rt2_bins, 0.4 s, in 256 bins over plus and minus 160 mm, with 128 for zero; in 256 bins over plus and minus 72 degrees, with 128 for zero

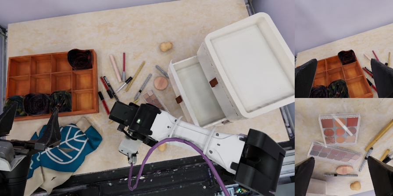R 252 -4 67, 7 5 -100, 58 81 8, 88. L 276 263 318, 94 -30 13, -29 -95 -15, 89. Camera 157 6 764, 23 -4 -97, -16 -99 0

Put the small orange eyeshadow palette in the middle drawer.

0 128 129 128 128 127 128 1 128 128 128 128 128 128 1
